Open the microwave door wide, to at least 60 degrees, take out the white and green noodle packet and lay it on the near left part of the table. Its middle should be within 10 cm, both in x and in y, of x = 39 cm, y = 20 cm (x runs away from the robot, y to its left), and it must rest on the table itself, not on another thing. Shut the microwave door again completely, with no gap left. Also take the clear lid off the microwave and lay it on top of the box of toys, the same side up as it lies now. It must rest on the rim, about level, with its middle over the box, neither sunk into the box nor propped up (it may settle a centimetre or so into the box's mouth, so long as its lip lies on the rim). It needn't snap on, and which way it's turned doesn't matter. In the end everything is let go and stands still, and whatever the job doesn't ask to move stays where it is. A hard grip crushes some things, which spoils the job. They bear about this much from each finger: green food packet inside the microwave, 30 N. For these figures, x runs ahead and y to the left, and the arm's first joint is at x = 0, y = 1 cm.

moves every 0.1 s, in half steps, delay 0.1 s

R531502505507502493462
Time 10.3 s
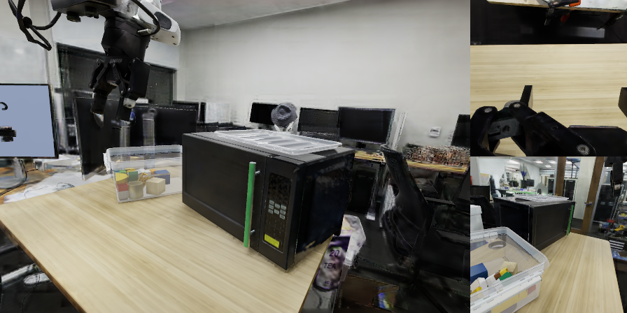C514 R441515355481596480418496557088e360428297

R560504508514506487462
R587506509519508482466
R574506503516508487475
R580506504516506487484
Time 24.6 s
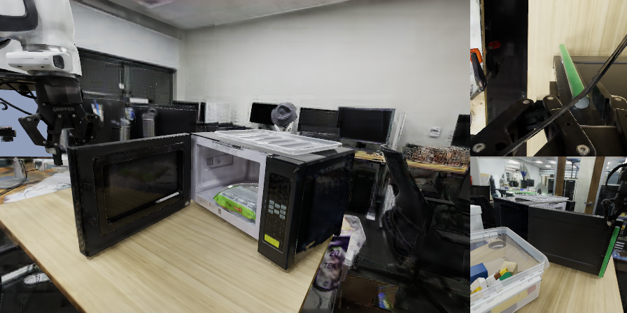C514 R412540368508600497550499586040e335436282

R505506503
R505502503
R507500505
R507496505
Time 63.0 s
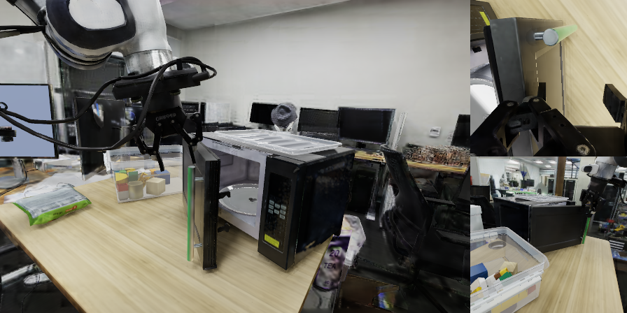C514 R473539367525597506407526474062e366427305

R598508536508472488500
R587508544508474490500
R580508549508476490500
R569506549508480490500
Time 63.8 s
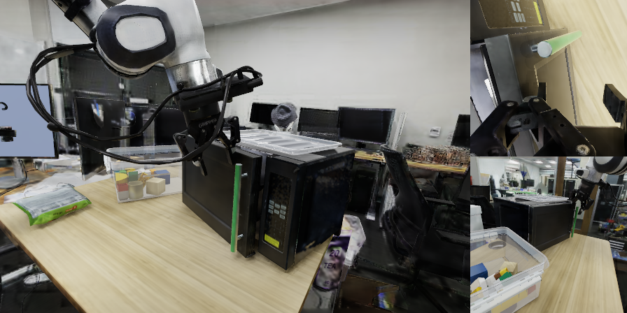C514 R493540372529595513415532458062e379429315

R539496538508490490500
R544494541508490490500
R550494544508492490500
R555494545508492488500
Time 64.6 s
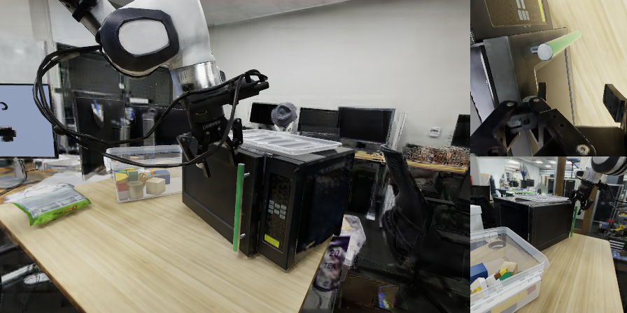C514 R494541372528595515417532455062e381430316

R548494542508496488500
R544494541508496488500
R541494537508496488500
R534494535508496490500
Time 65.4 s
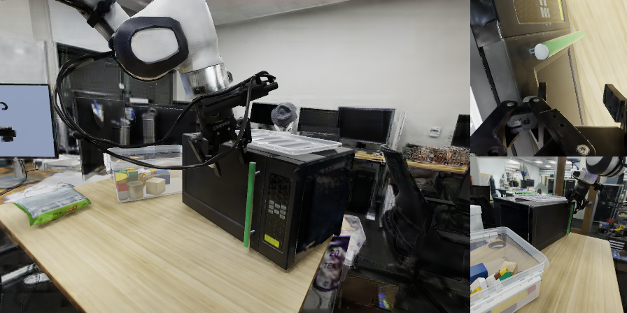C514 R500541376531593517419536454062e384431319

R506496513
R506496513
R506496513
R506496513
R506496513
R506496513
R506496513
R491460508498494502478
R476424500493490509478
R473392511484482523481
R470370515477476532491
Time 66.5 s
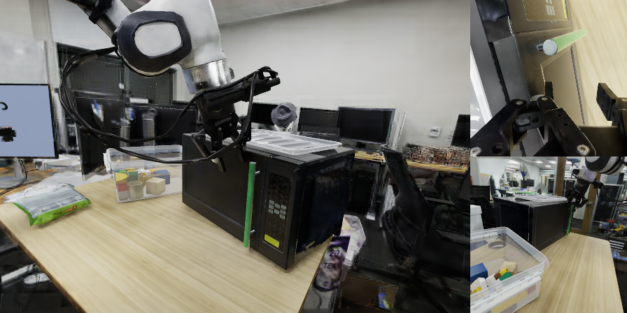C514 R500537377529594517419534452045e384431319

R487386529475478533500
R507414537475480531500
R524448543474482527500
R540482552474484525500
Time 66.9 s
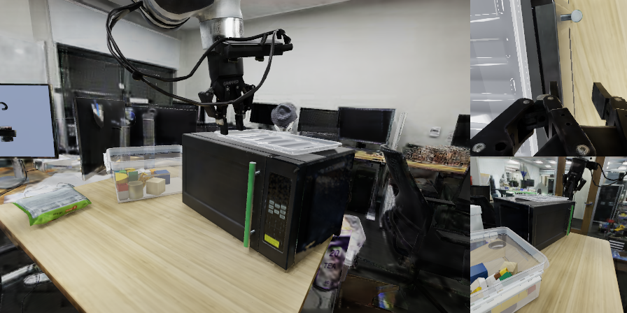C514 R499519384514598512422519441040e386432321

R548498557477488522500
R548506555479490522500
R537504538485494519500
R523516518490496514500
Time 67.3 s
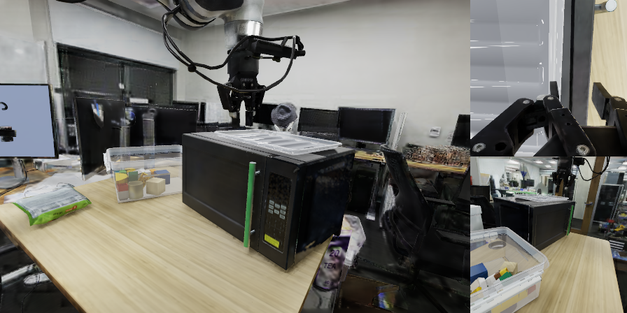C514 R505518394505600503425506434040e397440332

R512522500494500511500
R502526487495500509500
R492516479497502509500
R488512478497502509500
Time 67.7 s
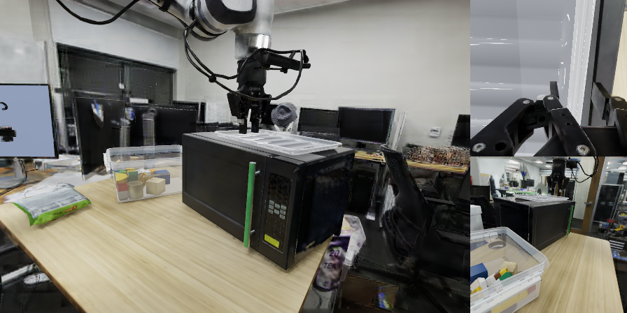C514 R509522399503600501426503432040e403446338

R486508478499502506500
R486510478499502506500
R486512478499502506500
R488516478501502506500
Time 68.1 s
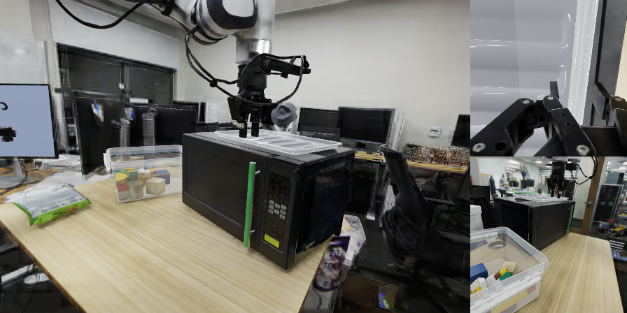C514 R509524399502600500427501432040e404447339

R488518480
R488512480
R488506480
R486502478
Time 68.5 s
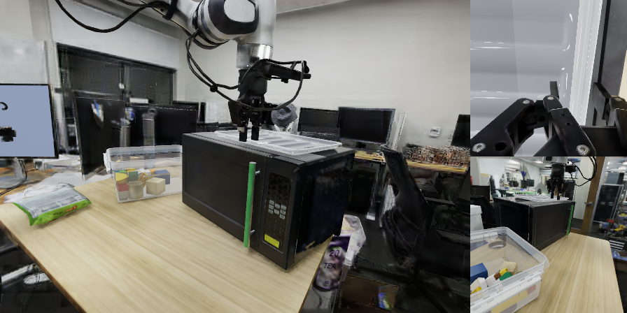C514 R509527398501600500427501432040e405447339

R486498478
R486498478
R484498478
R484498480
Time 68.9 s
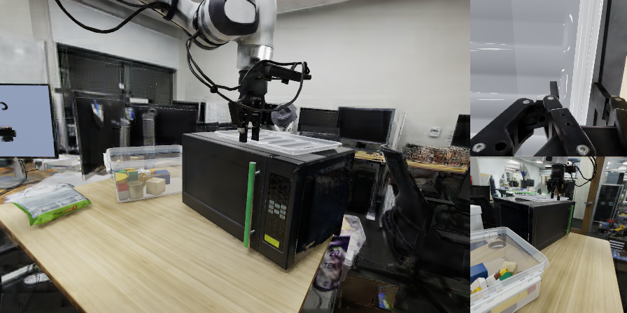C514 R509527398501600500426500432040e405447339

R485496484
R486494490
R489494496
R494496499
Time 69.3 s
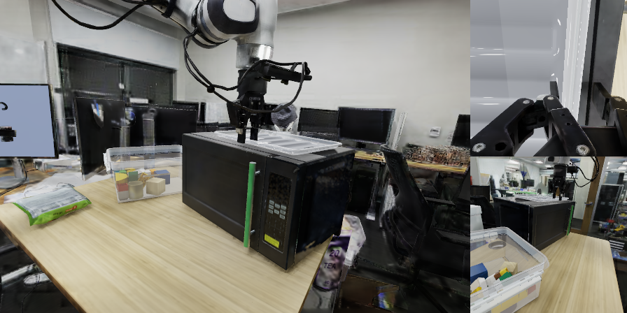C514 R508527396499600500426500433040e404446337

hold
hold
R506502501
R506502501
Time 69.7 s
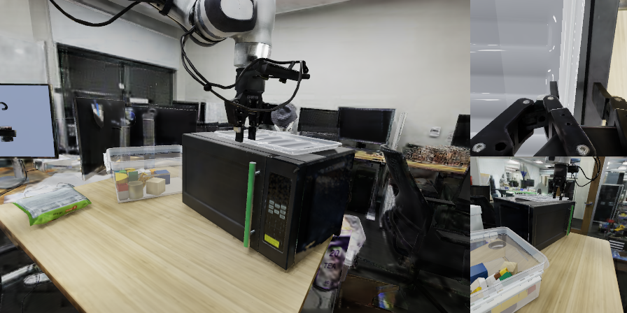C514 R507527396499600501426500433040e403445337

R506502501
R506502501
R504502501
R504502501
R504502501
R504502501498500498460
R504502501498500498460
R504502501498500498463
R504500499498500498472
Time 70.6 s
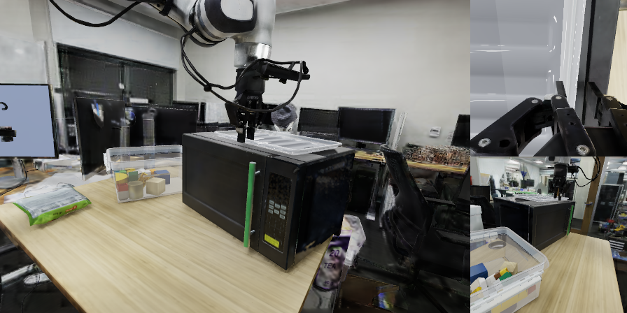C514 R507527396499600501426500433028e404445337

R504500499498500498481
R504498499498500500489
R502498500498502500490
R502500498498502500490
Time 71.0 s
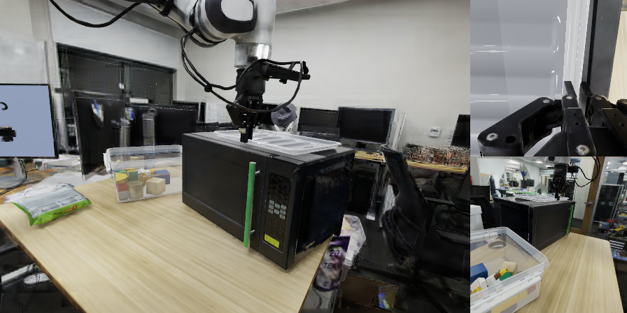C514 R508527396500600501426500433010e404445337

hold
R499500496
R497500496
R497500496
R492462499505500495490
R488422500510496488490
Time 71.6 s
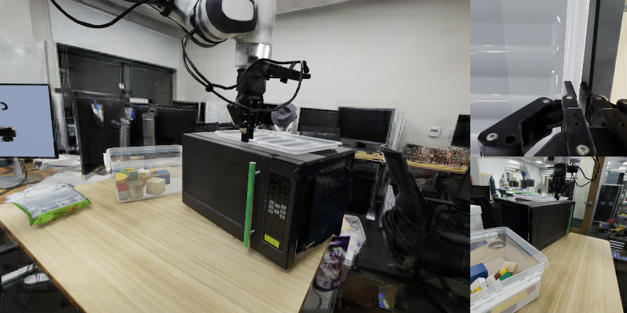C514 R508527396500600501426501433011e403445337

R462418513512484488490
R433422526512470490490
R420446530511466492490
R407472535509460494490
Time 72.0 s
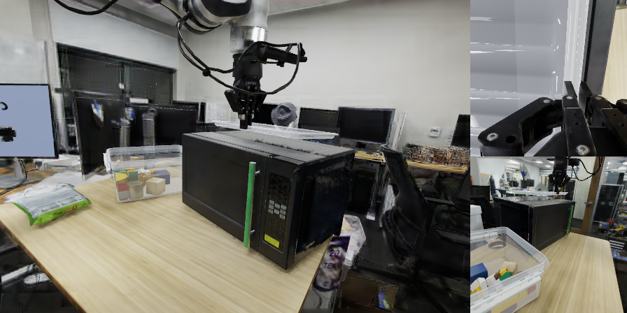C514 R505518399504600503430505429010e400442335

R403488535508456497490
R410496530508458497490
R408496530508456497490
R406492531508454497490
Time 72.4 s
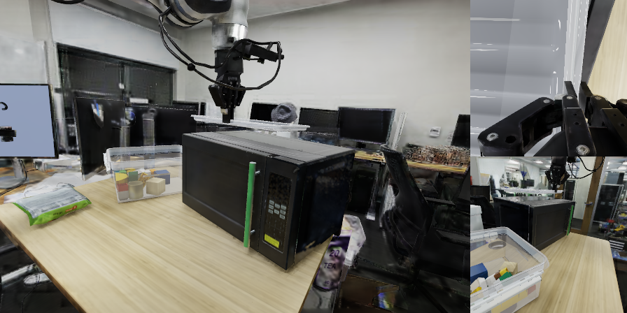C514 R493516405503600505444506417010e393438333

R413490527508456497490
R410488530508456497490
R406488533508454497490
R414490529507458495490
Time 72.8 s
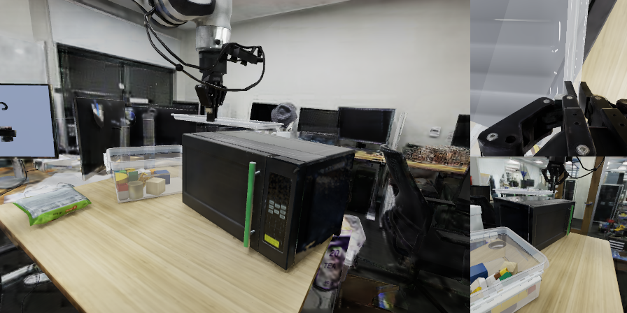C514 R482516410501600506461506408010e389436331

R410490530507456495490
R408490532507454495490
R413490527508458497490
R412490532508456497490
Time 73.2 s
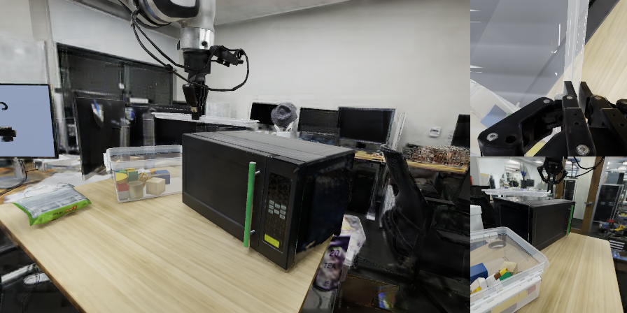C514 R472516415500600506478506403010e385434329

R411492536508456497490
R415492535508458497490
R414492541508458497490
R412492544510458496490
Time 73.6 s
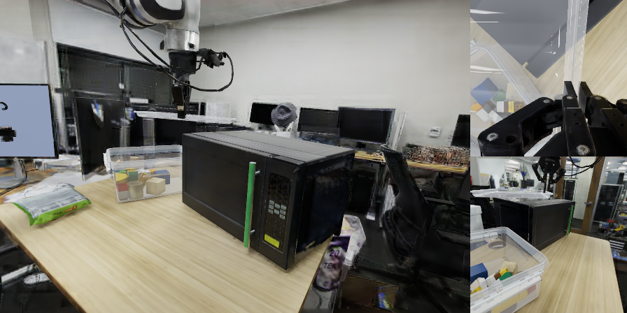C514 R458516422498600506499506400010e381433329

R413492548510456496490
R411494550508458497490
R412496554508458499490
R414498556508460499490
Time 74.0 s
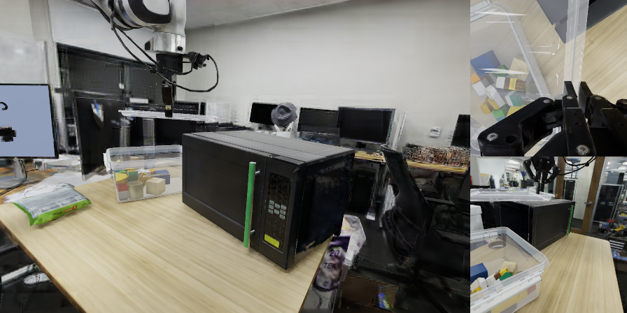C514 R446516430497600506518506402010e379432329

R435498544508468499490
R441514545508468499490
R445528548508468499490
R443544555508464499490
